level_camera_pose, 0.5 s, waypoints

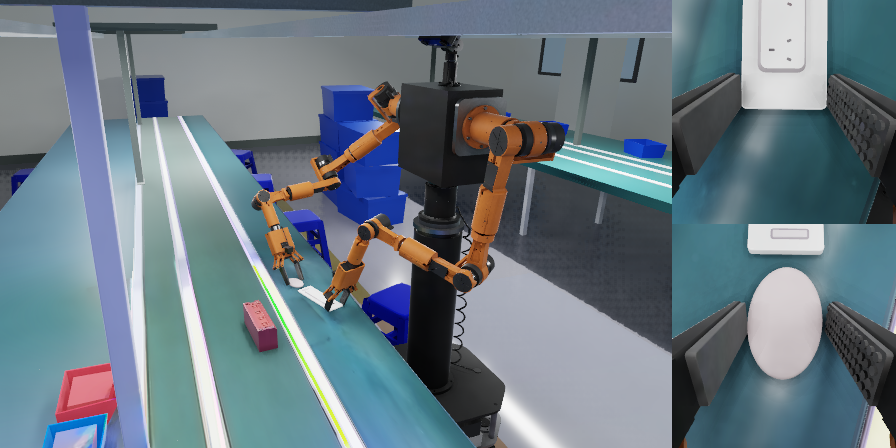R -149 812 1641, 36 83 -43, -77 0 -64, 51. L -3 814 1466, -28 90 33, 77 0 64, 55. Camera 827, 0 34 94, 100 0 0
R463703660536583457423500436051 L499704617472590533577500564055

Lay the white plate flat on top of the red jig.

R463701660536583457423500436072 L499700617472590533577500564043
